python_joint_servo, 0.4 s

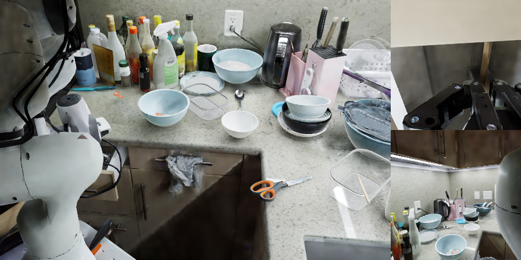R joints 53 39 -11 -142 -12 193 32, 349 320 -113, 16 8 -98, -45 89 0, 7. Camera -208 -515 766, 65 47 -60, 58 -81 0
arm.servo_j([0.920, 0.687, -0.185, -2.477, -0.203, 3.367, 0.552])
arm.gripper.move(0.007)

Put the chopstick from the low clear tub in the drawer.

arm.servo_j([0.927, 0.674, -0.188, -2.499, -0.199, 3.377, 0.555])
arm.gripper.move(0.000)
